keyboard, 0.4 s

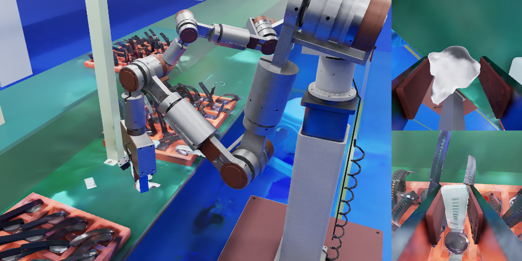R -197 566 1279, -58 79 18, 33 3 94, 19. L -148 620 818, 0 100 0, -42 0 91, 44. Camera 701, 0 49 87, 100 0 0

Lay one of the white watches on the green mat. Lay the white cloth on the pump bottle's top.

R> d17 r55 w49 e6 l1 x12 L> a5 r40 w32 e21 x1
